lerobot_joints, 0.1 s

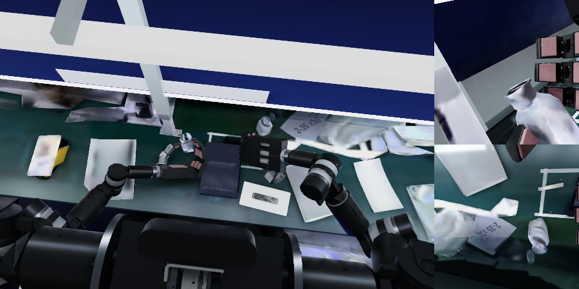R joints 132 -74 -130 -102 -121 -72 125, 429 -207 189, -36 12 -93, 89 33 -31, 96, tips -31 88 164, 18 189 210, 14 215 186, 14 234 156. L joints 63 79 130 44 -109 -49 43, 492 140 90, 72 -7 -69, -24 91 -34, 47, tips -23 -97 161, -23 -156 169, -35 -166 136, -35 -182 108. Camera 22 -24 1405, 34 2 -94, 11 -99 2
{"right_j1.pos": 132.2, "right_j2.pos": -73.7, "right_j3.pos": -129.7, "right_j4.pos": -101.9, "right_j5.pos": -120.5, "right_j6.pos": -71.6, "right_j7.pos": 125.1, "right_grip.pos": 82, "right_thumb_x.pos": -30.8, "right_thumb_y.pos": 88.3, "right_thumb_z.pos": 164.4, "right_index_x.pos": 17.8, "right_index_y.pos": 188.8, "right_index_z.pos": 209.9, "right_middle_x.pos": 13.6, "right_middle_y.pos": 214.9, "right_middle_z.pos": 186.0, "right_ring_x.pos": 14.1, "right_ring_y.pos": 233.9, "right_ring_z.pos": 155.7, "left_j1.pos": 63.4, "left_j2.pos": 79.4, "left_j3.pos": 130.1, "left_j4.pos": 44.4, "left_j5.pos": -109.0, "left_j6.pos": -49.3, "left_j7.pos": 43.0, "left_grip.pos": 38, "left_thumb_x.pos": -23.0, "left_thumb_y.pos": -96.8, "left_thumb_z.pos": 160.6, "left_index_x.pos": -23.4, "left_index_y.pos": -155.7, "left_index_z.pos": 168.6, "left_middle_x.pos": -35.5, "left_middle_y.pos": -165.7, "left_middle_z.pos": 135.9, "left_ring_x.pos": -35.2, "left_ring_y.pos": -182.4, "left_ring_z.pos": 107.5}

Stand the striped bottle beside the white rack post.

{"right_j1.pos": 128.8, "right_j2.pos": -66.1, "right_j3.pos": -125.3, "right_j4.pos": -99.5, "right_j5.pos": -108.4, "right_j6.pos": -69.8, "right_j7.pos": 120.7, "right_grip.pos": 87, "right_thumb_x.pos": -31.6, "right_thumb_y.pos": 87.8, "right_thumb_z.pos": 164.7, "right_index_x.pos": 28.7, "right_index_y.pos": 194.5, "right_index_z.pos": 214.6, "right_middle_x.pos": 24.8, "right_middle_y.pos": 221.4, "right_middle_z.pos": 190.8, "right_ring_x.pos": 24.8, "right_ring_y.pos": 240.4, "right_ring_z.pos": 159.9, "left_j1.pos": 63.3, "left_j2.pos": 79.2, "left_j3.pos": 130.7, "left_j4.pos": 44.3, "left_j5.pos": -108.0, "left_j6.pos": -49.2, "left_j7.pos": 41.0, "left_grip.pos": 38, "left_thumb_x.pos": -22.9, "left_thumb_y.pos": -96.6, "left_thumb_z.pos": 161.1, "left_index_x.pos": -23.5, "left_index_y.pos": -155.7, "left_index_z.pos": 168.6, "left_middle_x.pos": -35.5, "left_middle_y.pos": -165.7, "left_middle_z.pos": 135.9, "left_ring_x.pos": -35.1, "left_ring_y.pos": -182.6, "left_ring_z.pos": 107.7}
